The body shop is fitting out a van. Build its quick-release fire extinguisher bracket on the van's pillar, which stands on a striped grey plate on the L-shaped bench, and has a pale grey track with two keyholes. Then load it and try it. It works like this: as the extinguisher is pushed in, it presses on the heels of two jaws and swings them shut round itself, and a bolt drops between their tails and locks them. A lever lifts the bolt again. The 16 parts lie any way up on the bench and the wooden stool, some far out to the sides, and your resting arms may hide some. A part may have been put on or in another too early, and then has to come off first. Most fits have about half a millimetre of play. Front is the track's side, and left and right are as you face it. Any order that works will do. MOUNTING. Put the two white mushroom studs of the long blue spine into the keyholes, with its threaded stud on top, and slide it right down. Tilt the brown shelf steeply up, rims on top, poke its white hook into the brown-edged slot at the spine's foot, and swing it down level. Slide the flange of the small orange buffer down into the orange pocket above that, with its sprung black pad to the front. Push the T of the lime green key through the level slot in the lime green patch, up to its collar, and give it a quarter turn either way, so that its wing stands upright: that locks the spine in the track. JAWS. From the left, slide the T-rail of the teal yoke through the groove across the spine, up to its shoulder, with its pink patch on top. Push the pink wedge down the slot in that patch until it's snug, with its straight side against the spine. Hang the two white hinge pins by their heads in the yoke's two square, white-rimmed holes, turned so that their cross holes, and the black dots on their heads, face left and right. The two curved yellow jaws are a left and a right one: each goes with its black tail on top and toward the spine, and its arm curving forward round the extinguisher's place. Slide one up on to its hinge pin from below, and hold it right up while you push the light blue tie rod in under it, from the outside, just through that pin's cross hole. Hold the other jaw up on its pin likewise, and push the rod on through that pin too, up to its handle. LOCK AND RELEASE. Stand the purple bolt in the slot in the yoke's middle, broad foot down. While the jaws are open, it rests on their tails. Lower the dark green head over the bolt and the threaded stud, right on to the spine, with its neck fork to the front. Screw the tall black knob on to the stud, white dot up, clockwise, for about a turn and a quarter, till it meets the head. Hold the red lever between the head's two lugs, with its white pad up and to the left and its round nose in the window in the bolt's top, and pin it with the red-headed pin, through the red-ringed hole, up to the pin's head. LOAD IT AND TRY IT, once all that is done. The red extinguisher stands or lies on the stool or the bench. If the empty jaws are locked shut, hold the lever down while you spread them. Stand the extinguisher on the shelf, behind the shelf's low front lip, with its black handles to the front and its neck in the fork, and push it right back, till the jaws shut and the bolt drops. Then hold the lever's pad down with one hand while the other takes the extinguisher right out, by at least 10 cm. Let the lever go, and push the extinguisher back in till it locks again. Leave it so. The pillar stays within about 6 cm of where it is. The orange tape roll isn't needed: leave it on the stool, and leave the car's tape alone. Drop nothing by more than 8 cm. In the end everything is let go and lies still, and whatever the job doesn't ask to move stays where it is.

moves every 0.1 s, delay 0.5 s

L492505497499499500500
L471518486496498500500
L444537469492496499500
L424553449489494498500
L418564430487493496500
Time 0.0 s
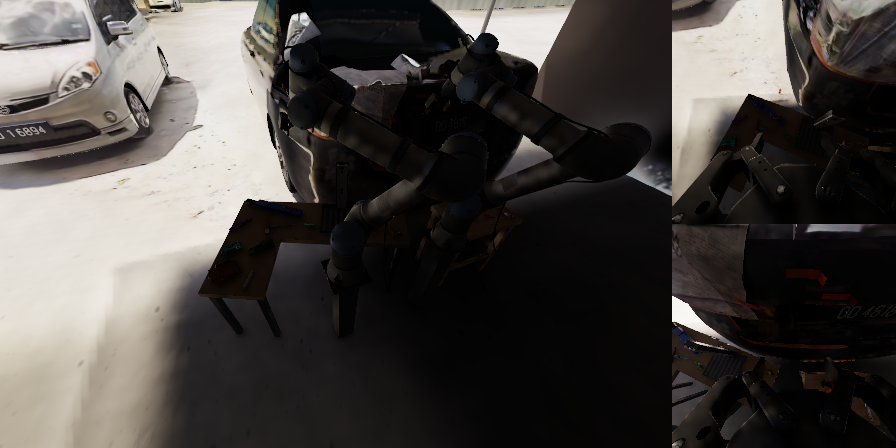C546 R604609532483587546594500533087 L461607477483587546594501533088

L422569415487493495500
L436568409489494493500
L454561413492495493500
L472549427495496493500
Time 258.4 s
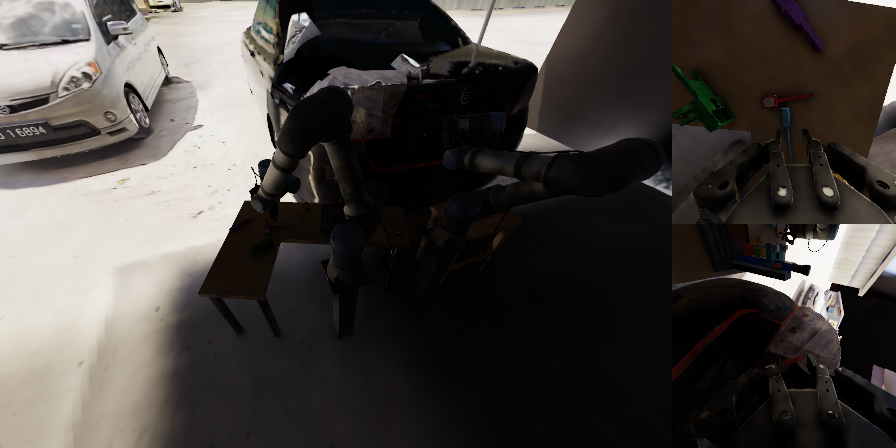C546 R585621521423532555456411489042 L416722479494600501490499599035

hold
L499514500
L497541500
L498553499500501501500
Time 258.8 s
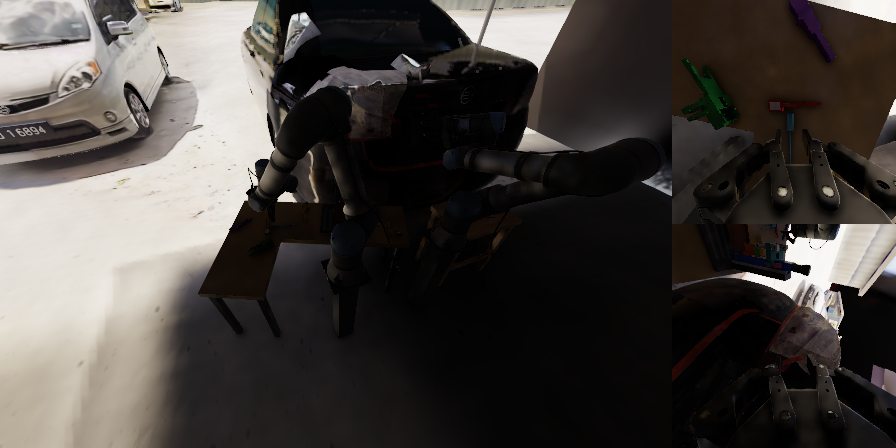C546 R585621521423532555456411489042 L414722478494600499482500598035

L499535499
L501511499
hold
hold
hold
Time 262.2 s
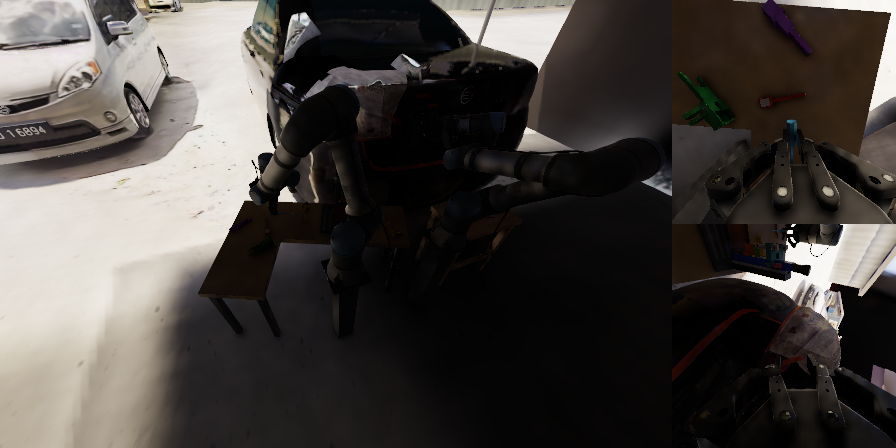C546 R585621521423532555456411489042 L418714484494600500502501600015

L577412514500546499490
L580414504500545500490
L580417493499544500490
L578424484499541500490
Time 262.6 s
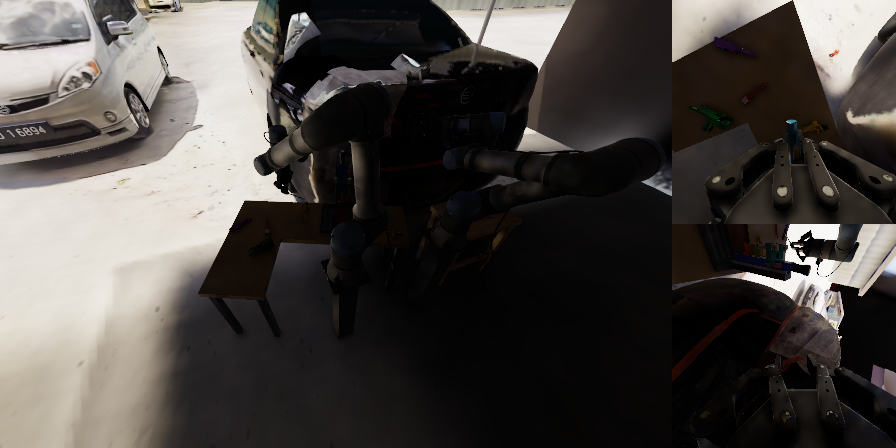C546 R585621521423532555456411489042 L434689498495600501549502587016

L571432477500537499490
L563443474500532499490
L551453474500527499490
L538466478500520500490
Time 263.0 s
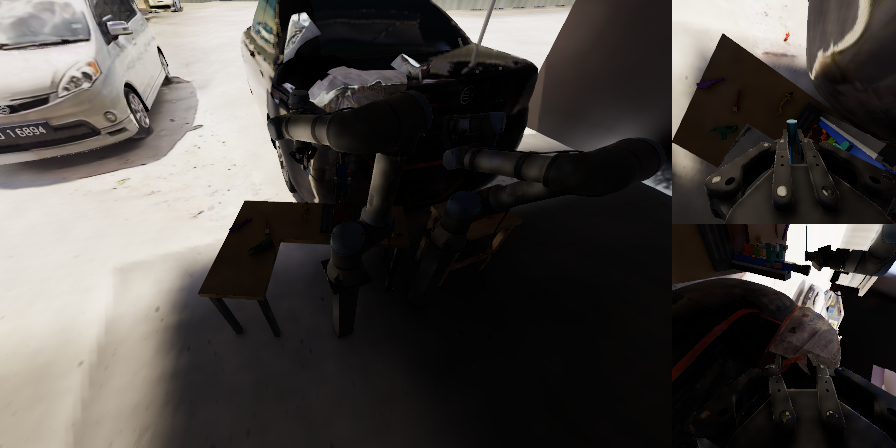C546 R585621521423532555456411489042 L462657502497600502588502547016

L523479486500512500490
L510491494500505500490
L503497499
hold
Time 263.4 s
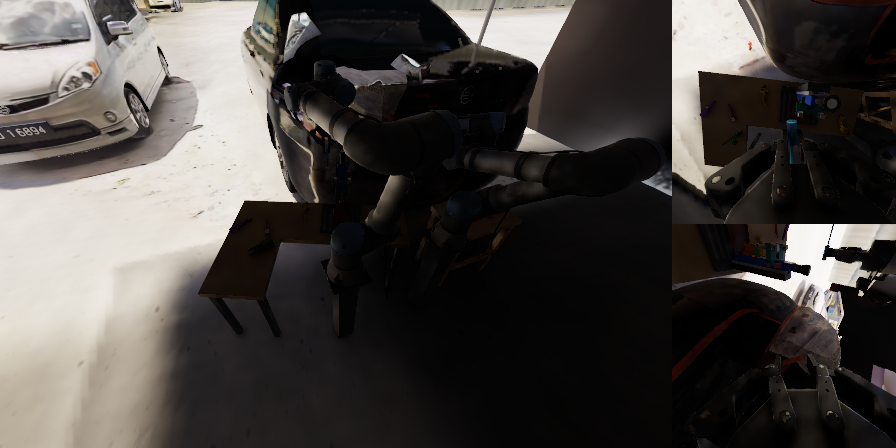C546 R585621521423532555456411489042 L487634494499600503600501503016

hold
hold
L504503503500504500490
L518513509500514500490
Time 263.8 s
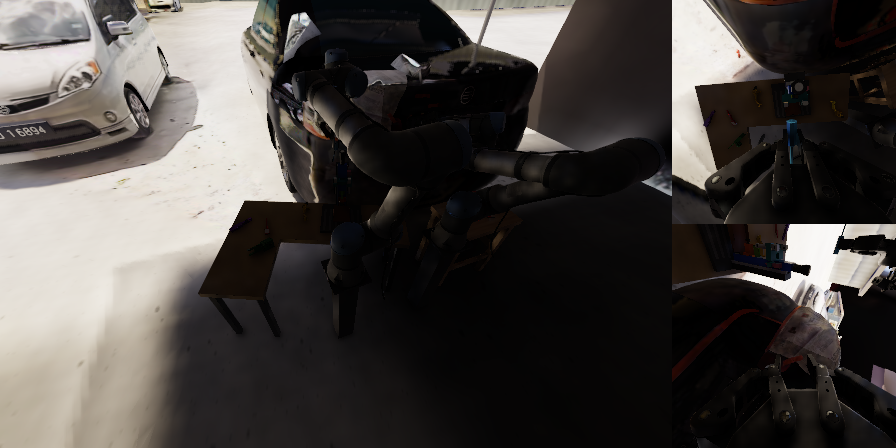C546 R585621521423532555456411489042 L496626489500600503599501488016

L537526518500528500490
L557539522500540499490
L571547521500548499490
L581551514500552499490
L583551506500552500490
L577547499499547500490
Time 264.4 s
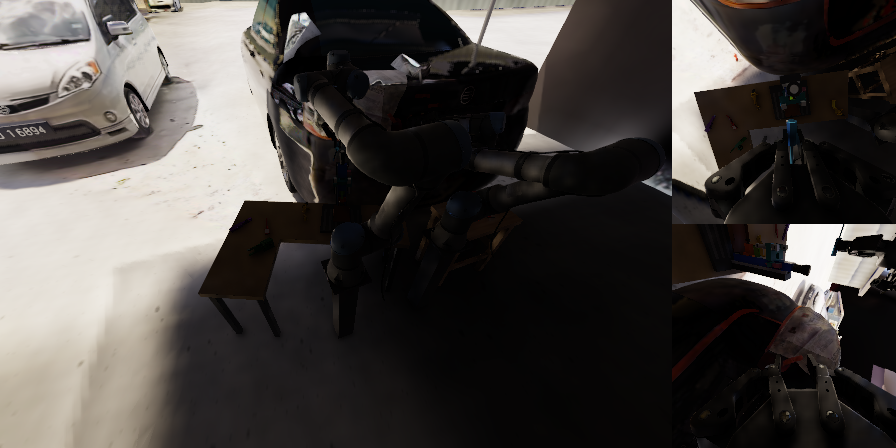C546 R585621521423532555456411489042 L499629491500600503597501478016

L562539494499538500490
L541525494500524499490
L518512496500511499490
L504503499
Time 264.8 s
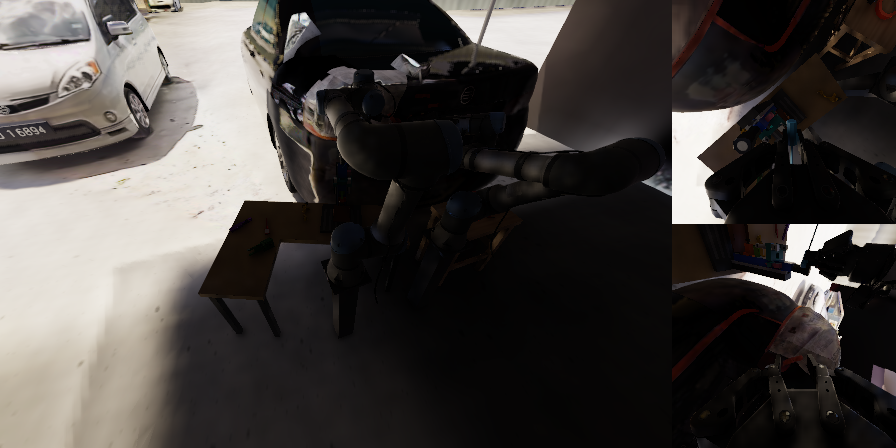C546 R585621521423532555456411489042 L529647498502600502562500421016

hold
hold
hold
L501505503
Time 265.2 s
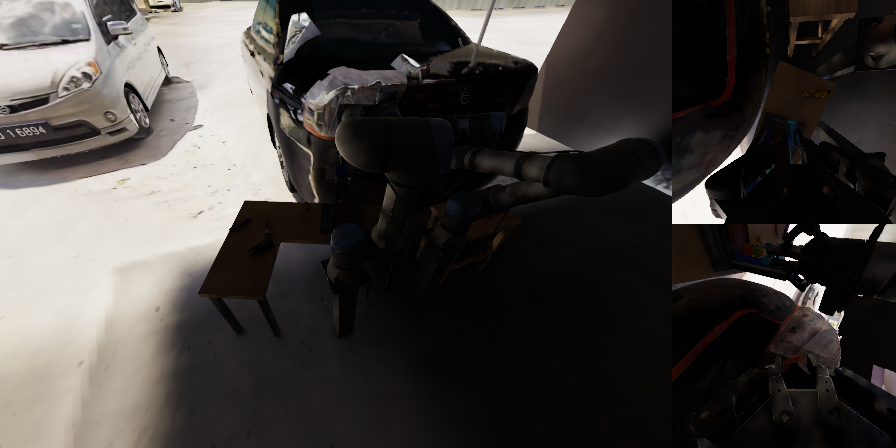C546 R585621521423532555456411489042 L545657496503600501531500405016

L503519508500502500490
L506539515500503500490
L509559518500505500490
L511574518500506500490
L513584513500508500490
L513590506500508500490
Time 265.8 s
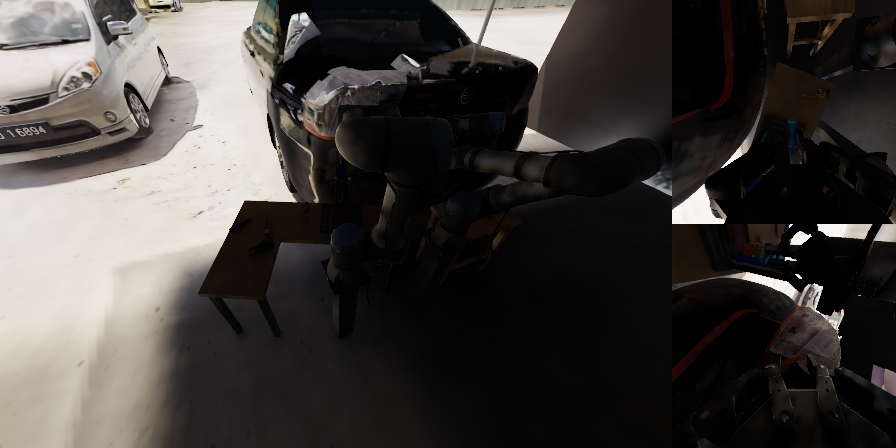C546 R585621521423532555456411489042 L546659497504600501530499404016

L513589498500508500490
L512585491500507500490
L511575486499507500490
L508563483499506500490
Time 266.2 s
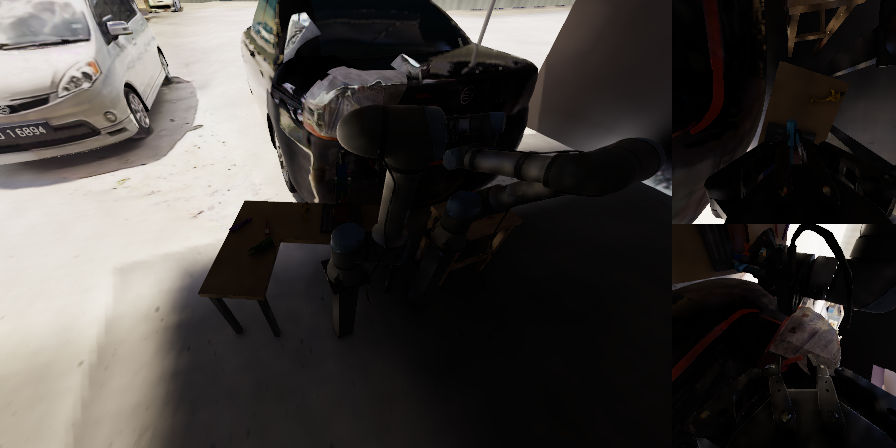C546 R585621521423532555456411489042 L550684504504600501522500403016

L506547484500505500490
L503530488500503500490
L502513494
L500503498
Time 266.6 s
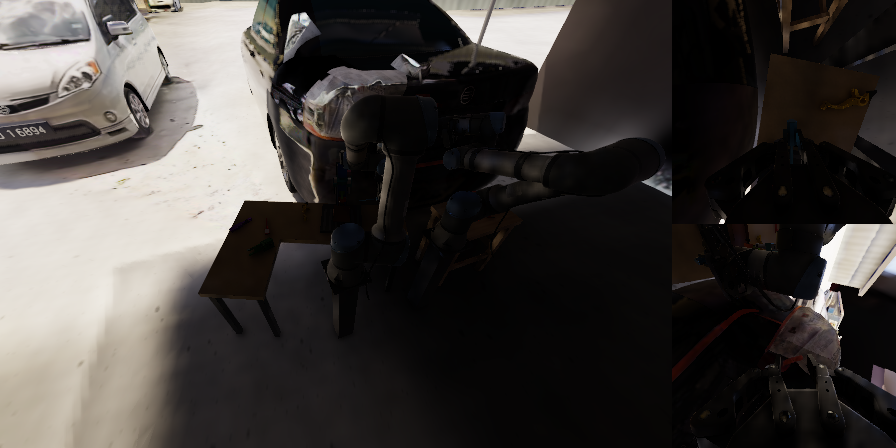C546 R585621521423532555456411489042 L554711503504600501514500401016

hold
hold
hold
L501503499
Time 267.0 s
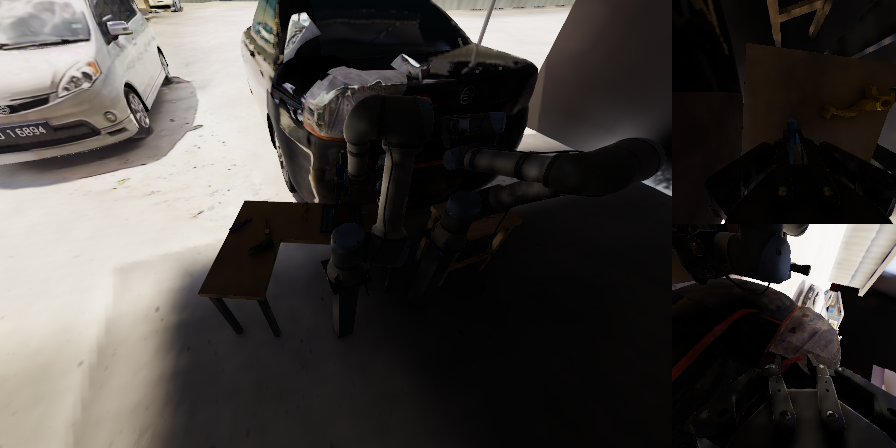C546 R585621521423532555456411489042 L555727498504600500509500400016

L501505499
L501507500
L500506500
L500506500
L500505500
L500505499
L501504499
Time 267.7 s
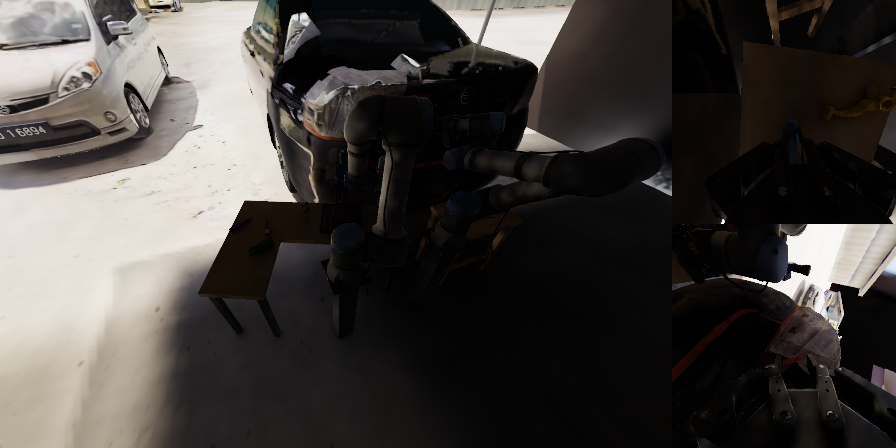C546 R585621521423532555456411489042 L556729498504600500508499400016

L501504499
L501504500
L500504500
L500504500
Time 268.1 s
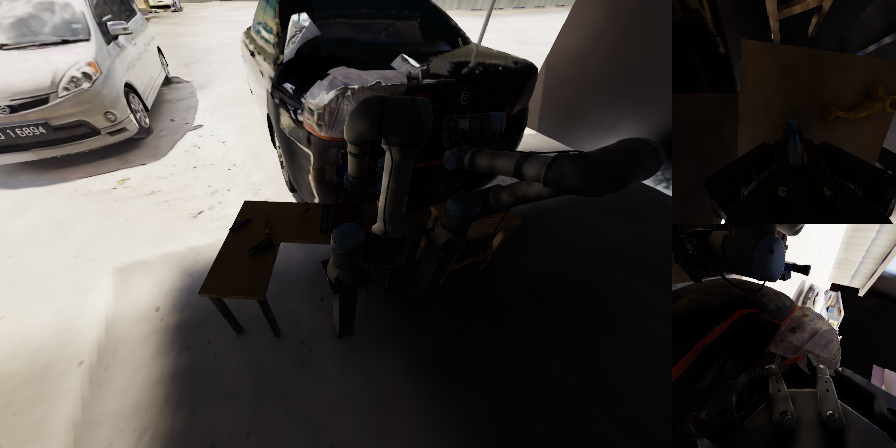C546 R585621521423532555456411489042 L556730498504600500508499400016

L500503500
L500503500
L500503500
L500504500
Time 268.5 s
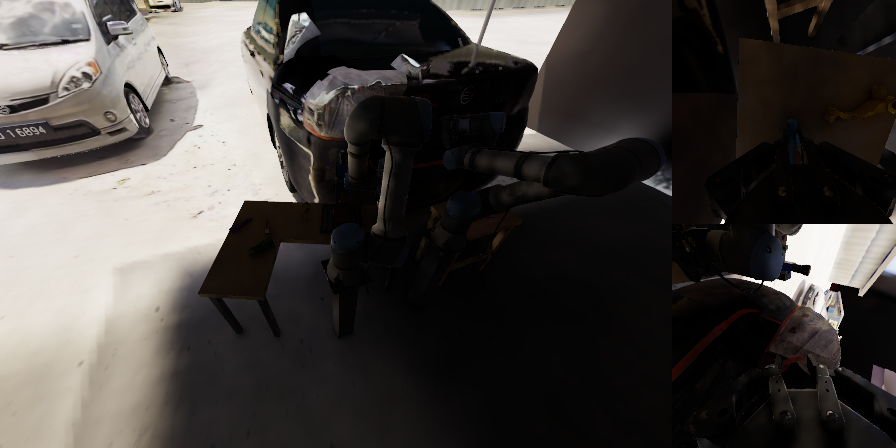C546 R585621521423532555456411489042 L556732497504600500508499400016

L500504500
L500504500
L500503500
L500502499
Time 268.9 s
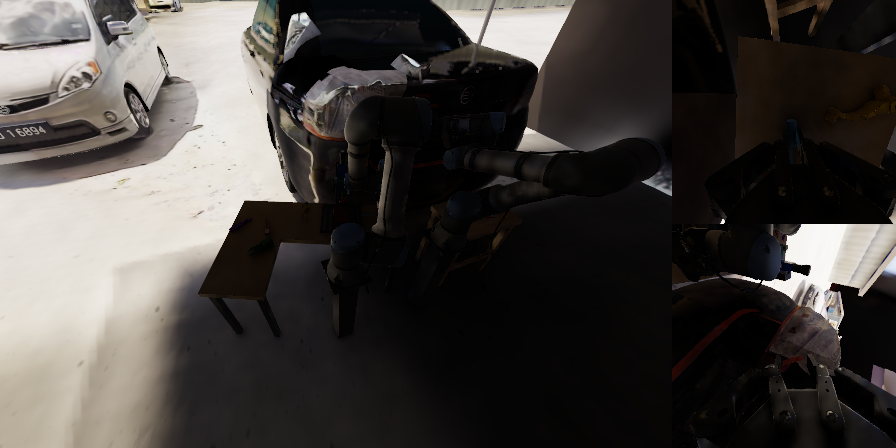C546 R585621521423532555456411489042 L556733498504600500508499400015

hold
hold
hold
hold
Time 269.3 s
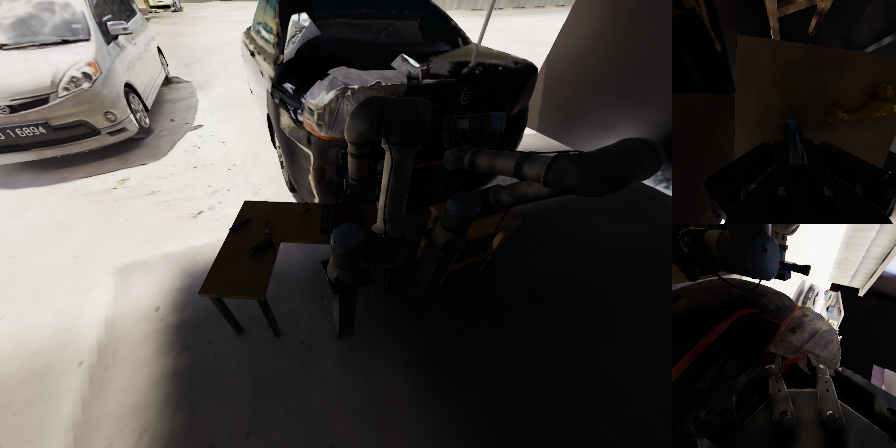C546 R585621521423532555456411489042 L556734498504600500508500400015

L500502501500501499490
L500502501
L500502501
L500502500
L499503501
L499502501
L500500500
L500500500
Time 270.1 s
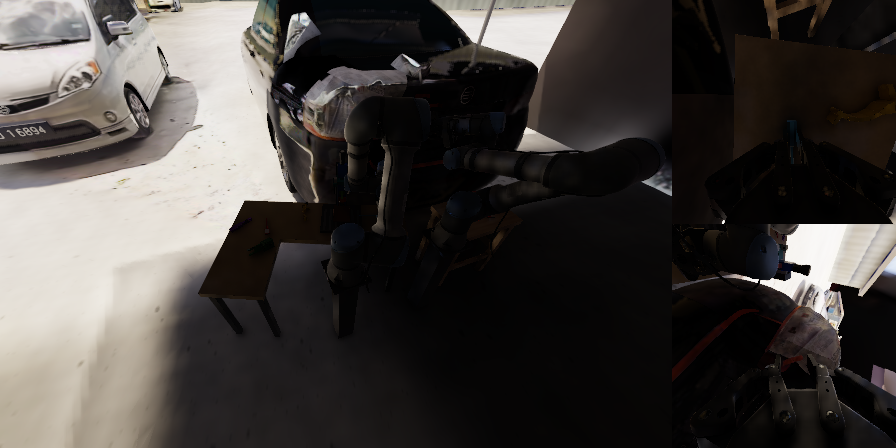C546 R585621521423532555456411489042 L556734498504600500508499400015

L500498499
hold
hold
L500499500500500500527
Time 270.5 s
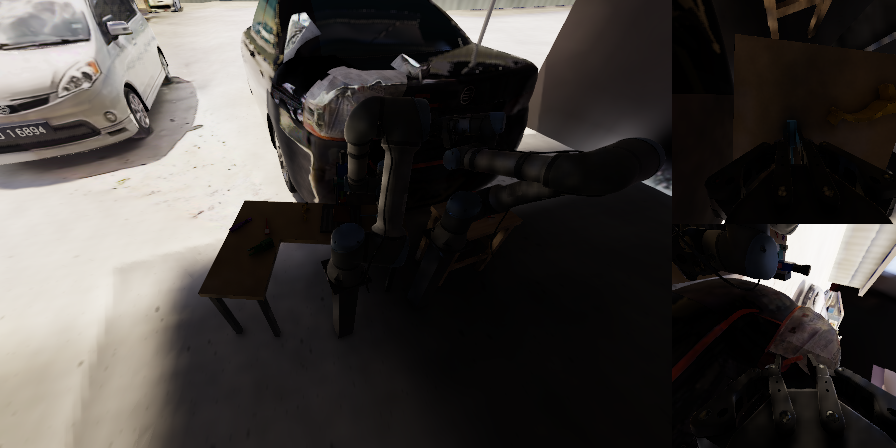C546 R585621521423532555456411489042 L556735498505600500508499400015

L500499500500500500527
L500500501500500500527
L500500501500500500518
L500500501500500500505
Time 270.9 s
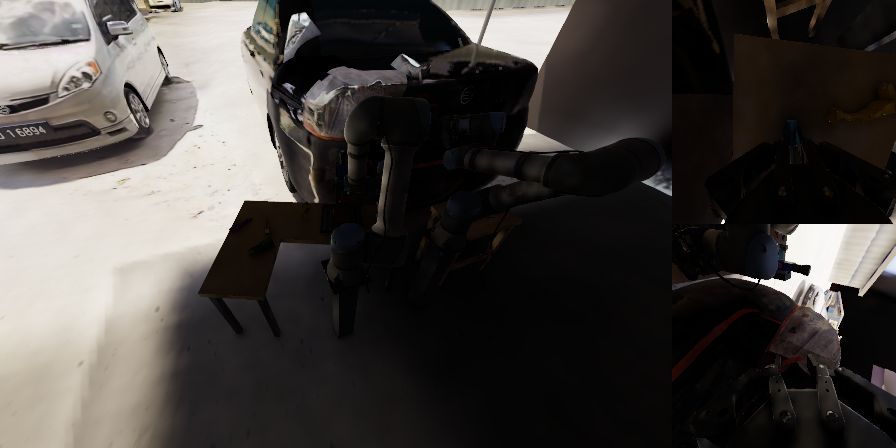C546 R585621521423532555456411489042 L556735497505600500508499400015

hold
hold
hold
hold
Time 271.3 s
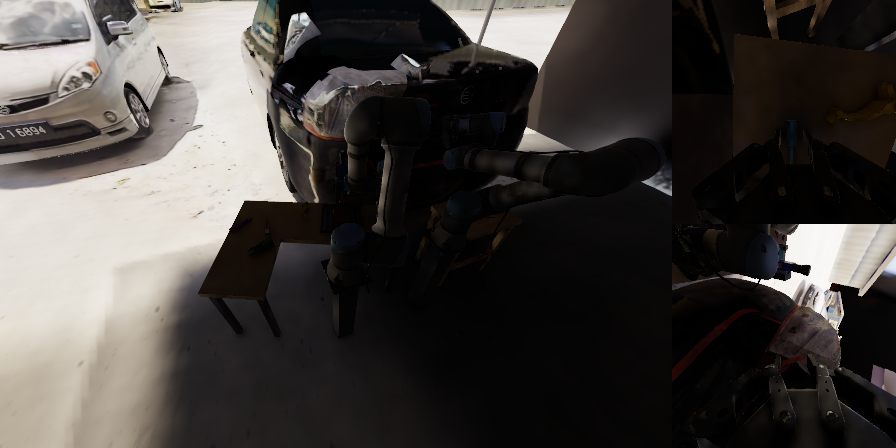C546 R585621521423532555456411489042 L556734497505600500508499400040

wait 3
L499486500
L499473500
L498461501
L498461501
L499474501
L500489501
hold
